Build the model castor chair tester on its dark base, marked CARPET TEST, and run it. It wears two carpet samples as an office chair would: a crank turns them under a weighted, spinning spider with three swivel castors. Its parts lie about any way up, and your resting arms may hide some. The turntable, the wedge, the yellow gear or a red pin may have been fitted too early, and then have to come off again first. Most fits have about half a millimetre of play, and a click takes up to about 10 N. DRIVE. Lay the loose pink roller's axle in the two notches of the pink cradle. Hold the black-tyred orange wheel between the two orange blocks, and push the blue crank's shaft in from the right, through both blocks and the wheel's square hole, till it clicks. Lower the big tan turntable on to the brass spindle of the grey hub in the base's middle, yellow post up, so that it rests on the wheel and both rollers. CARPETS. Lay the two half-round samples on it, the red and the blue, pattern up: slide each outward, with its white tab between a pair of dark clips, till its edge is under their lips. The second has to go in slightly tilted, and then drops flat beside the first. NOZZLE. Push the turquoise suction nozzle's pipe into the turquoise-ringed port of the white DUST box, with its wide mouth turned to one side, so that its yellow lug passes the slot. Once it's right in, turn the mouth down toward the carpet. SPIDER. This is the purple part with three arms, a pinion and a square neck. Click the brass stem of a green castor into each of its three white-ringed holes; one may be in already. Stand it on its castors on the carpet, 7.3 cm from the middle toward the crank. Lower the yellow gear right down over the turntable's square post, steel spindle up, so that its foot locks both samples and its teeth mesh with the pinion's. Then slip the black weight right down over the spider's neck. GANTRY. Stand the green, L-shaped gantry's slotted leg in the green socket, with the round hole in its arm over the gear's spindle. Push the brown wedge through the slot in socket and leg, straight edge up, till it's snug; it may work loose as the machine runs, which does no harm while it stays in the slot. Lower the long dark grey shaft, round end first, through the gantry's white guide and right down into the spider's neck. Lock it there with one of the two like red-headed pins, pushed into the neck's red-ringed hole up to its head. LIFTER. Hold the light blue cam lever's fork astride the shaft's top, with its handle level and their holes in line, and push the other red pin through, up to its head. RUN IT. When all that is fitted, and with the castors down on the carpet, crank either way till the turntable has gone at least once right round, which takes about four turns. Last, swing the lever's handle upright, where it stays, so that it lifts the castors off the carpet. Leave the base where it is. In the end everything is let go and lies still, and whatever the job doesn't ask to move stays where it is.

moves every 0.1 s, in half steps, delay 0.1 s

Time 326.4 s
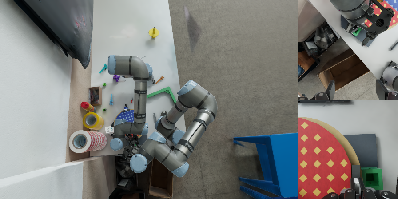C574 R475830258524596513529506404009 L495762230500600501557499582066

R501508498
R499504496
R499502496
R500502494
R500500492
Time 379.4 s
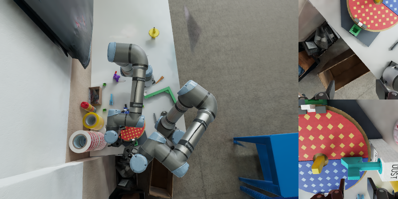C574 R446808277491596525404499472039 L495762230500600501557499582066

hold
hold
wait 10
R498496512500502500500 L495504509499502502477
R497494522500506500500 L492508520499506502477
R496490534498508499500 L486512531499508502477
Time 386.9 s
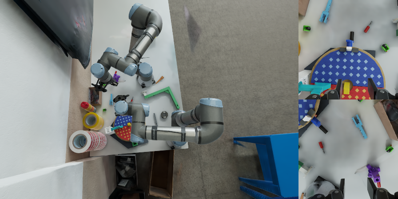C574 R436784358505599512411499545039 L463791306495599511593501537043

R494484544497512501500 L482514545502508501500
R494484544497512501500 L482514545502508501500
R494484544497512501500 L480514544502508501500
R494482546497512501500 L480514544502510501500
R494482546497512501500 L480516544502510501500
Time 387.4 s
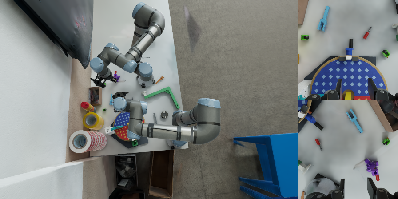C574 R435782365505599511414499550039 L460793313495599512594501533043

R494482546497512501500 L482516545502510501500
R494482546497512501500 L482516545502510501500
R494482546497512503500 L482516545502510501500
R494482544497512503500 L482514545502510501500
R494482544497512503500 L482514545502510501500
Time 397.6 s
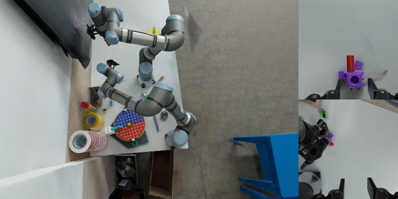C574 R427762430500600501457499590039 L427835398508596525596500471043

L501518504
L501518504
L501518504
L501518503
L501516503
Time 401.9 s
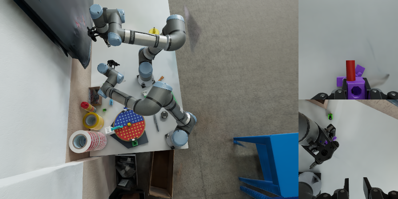C574 R427762426497600499449499586026 L428838400509596525596499471027

R504506461496478507500 L508452482497494495490
R504506461496478507500 L509454478497492495490
R504504461496478507500 L510454476498492493490
R503504465496478507500 L509456478498492493490
R502504467496480507500 L510458474498492493490
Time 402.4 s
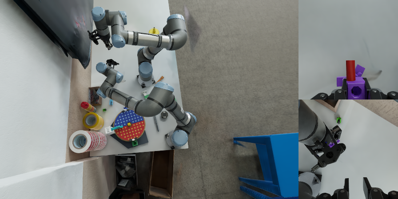C574 R428762420493600496439499579026 L429832397511596525596496473027

R501504469496482507500 L511460472498492493490
R501504469494482505500 L511462470497490491490
R503504471494482505500 L514462469497490491490
R503504471494482505500 L515464467497490489490
R503504471496482505500 L515462467497490489490
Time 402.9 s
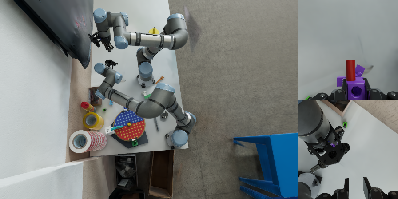C574 R428763416491599493432499574026 L430827393513596524597492477027

R503504471496482505500 L515462465499490489490
R502504473496484505500 L512466468499490491490
R502504473496484505500 L511464470499490491490
R502504473496484505500 L514466469499490491490
R503504471496484505500 L514464469499488491490
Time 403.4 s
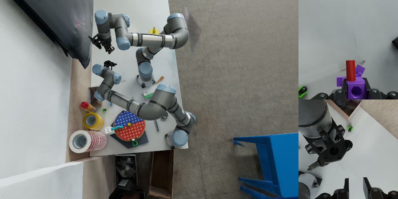C574 R428763412489599489426499567026 L432822387518596523598486483027

R503504471496484505500 L514464469499488489490
R503504471496484505500 L514462469499488489490
R503504471496484505500 L513462466499488489490
R503504471496482505500 L513462466497488489490
R502504473496484505500 L511464470499490491490
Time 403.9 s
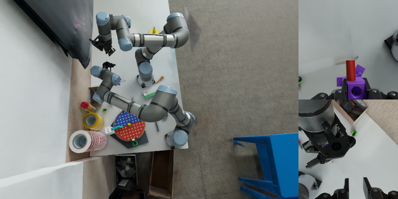C574 R429764408487598486420498560026 L434817382522595524597480489027

R502504473496484505500 L511464472499490489490
R502504473496484505500 L511462472499490489490
R503504471496484505500 L509460471499490489490
R503504471496484505500 L510460469499488489490
R503504471496482505500 L510458469499488489490
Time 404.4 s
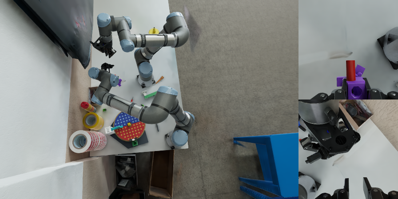C574 R429764404485598484416496554026 L436812378526593524597475494027

R503504471496482505500 L510458469499488489490
R503504471496482505500 L510458469499488489490
R502504473497484503500 L508462473500490492490
R502504473497484503500 L509462471501488490490
R503504471496484505500 L509462471501488490490
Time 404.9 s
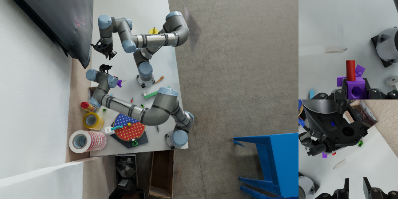C574 R429764399484597480411495546026 L437807373530592525595469500027

R503504471496484505500 L509460471499488489490
R503504470496482505500 L510458469499486489490
R503504470496482505500 L510458469500486487490
R503504470496482505500 L508458469500486487490
R503504470496482505500 L508458469500486487490
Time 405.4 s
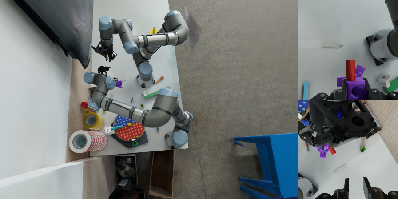C574 R430765395484596477408493538026 L438801368534590527593463506027

R503504476496486505500 L505466477499490491490
R502504473496484505500 L506466475499488491490
R503504471496484505500 L506466475499488489490
R503504470494482505500 L507464471499486489490
R504504466494480505500 L506462468500484487490
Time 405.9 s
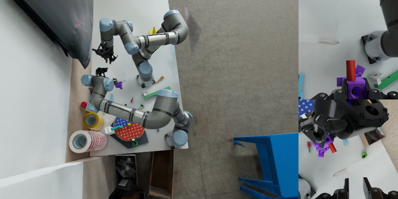C574 R430765391483595474405492531026 L439797364537588529590458512027

R503504465494478506500 L506462468500484487490
R503504463496478507500 L506462468500484487490
R504504461496476507500 L506462466498482485490
R504504459496476507500 L505462464498482485490
R505504458494474506500 L505464464497480484490
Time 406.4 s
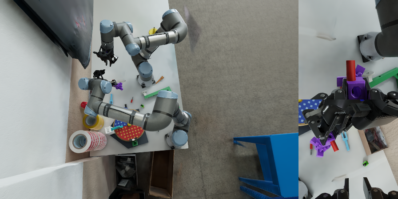C574 R430765386483594470403489520026 L440792359541586532585452520027

R505506458493474508500 L505464464497480484490
R505506458493474508500 L505466464498480485490
R506506456493474508500 L503468463497478484490
R504506453493472508500 L503470463497478484490
R505506451493472508500 L501470463497476482490
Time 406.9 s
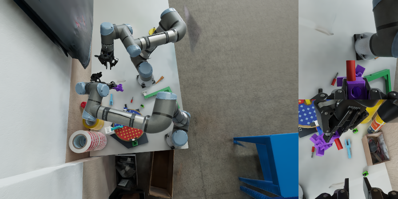C574 R431766380484592464401485508026 L440787354545582535578445529027

R505506451493470508500 L502472461497476482490
R504504459496476507500 L501476469496480486490
R505504458495476509500 L501480469496480486490
R505504458495474509500 L499484468496480486490
R506506454493472508500 L500486466496478486490
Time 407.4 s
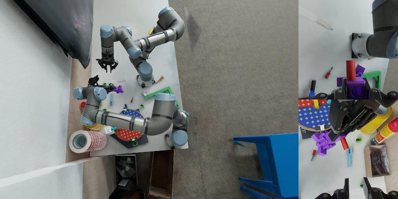C574 R432767373485590460402481495026 L440784348547579539570440539027

R507506452493470508500 L498488466495476484490
R504506459494476506500 L498490472496480486490
R504506461496476507500 L500492481497486491490
R503506463496478507500 L502494488497490495490
R503506463496478507500 L502496494
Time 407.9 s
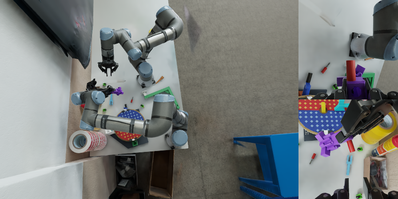C574 R432767367487588455404476482026 L440782344549577542561436547027

R503506463496478507500 L503496497
R504506466496480505500
R504506468496482505500
R504504474497484503500
R503504476497486503500
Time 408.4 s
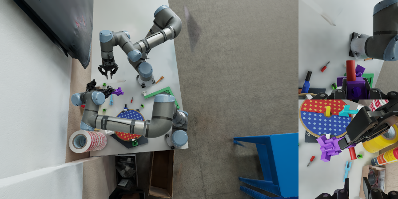C574 R433767361489587451408473473026 L440782343548577543559436548027

R503504478497486503500
R502504480497488503500
R502504482497488503500
R502504482499490504500
R501504484499490502500
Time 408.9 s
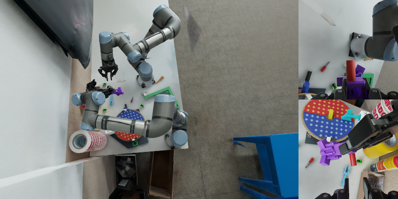C574 R433768358490586449410470467026 L440782343548577543559436549027

R501504484499492502500
R500504485499492502500
R502504488497492501500
R502504488497494501500
R501504490499494502500
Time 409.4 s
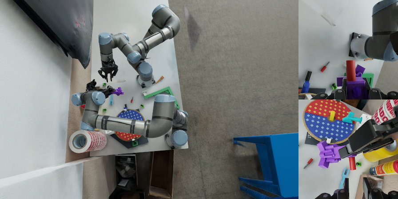C574 R433768356491585448412469463026 L440782343548577543559436549027

R501504490
R501504490499494502500
R500504492
R500504492500494500500
R500504492500494500500
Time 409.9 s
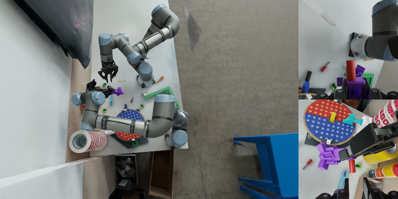C574 R433768355492585447414467461026 L440782343548577543559436548027

R501504490500494500500
R501504490499494502500
R501502490
R500502492
R501504496
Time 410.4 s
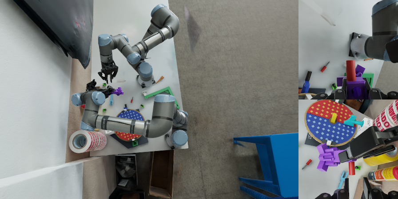C574 R434768354492584447415467459026 L440782343548577543559436548027

R501504498
hold
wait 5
R500508494
R502518488498498499500
R502524482
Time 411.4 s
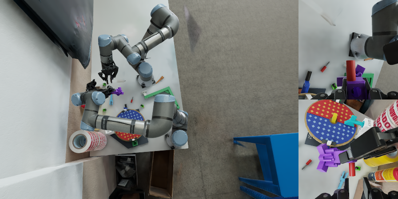C574 R434769353493584447415467458026 L440782343548577543559436548027

R502528480
R502530480
R502528482
R502522486
R502520488
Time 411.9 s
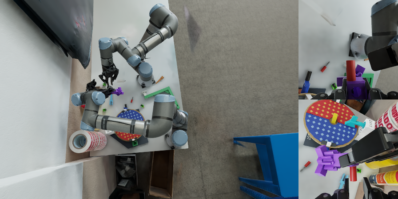C574 R434773350493584446416466458026 L440782343548577543559436548027

R500518487
R499518489
R499518489
R499516489
R499516489
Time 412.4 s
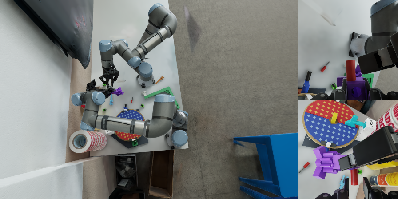C574 R434776349493584446416466458026 L440782343548577543559436548027

R499514491
R499512491
R500512494
R500510494
R500510494
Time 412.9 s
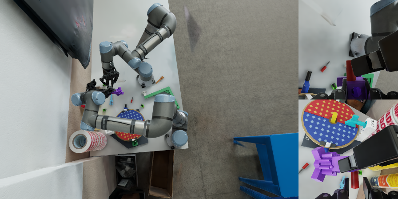C574 R434778347493584446416466458026 L440782343548577543559436548027

R499508496
R499506496
R499506496
R499506496
R499506496
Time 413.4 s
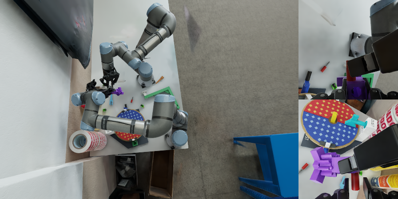C574 R434779347493584446416466458026 L440782343548577543559436548027

R499508496
R499508496
R499508496
R499508496
R500506494
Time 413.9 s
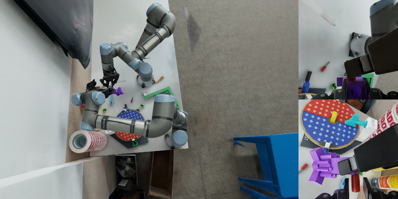C574 R434780346493584446416466458026 L440782343548577543559436548027

R499506496
R499504496
hold
R501502498498500499474
R500500500498500499474
